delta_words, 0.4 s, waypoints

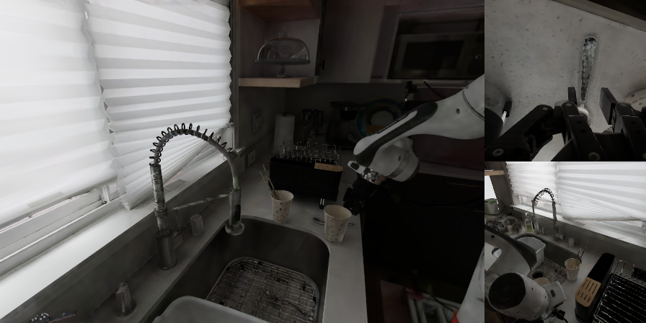R 393 512 770, -37 92 8, -13 3 -99, 27. Camera 558, 0 36 93, 100 0 0

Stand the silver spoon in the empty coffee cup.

R left 6 down 32 away 2 ccw 1 tipright 1 open 1
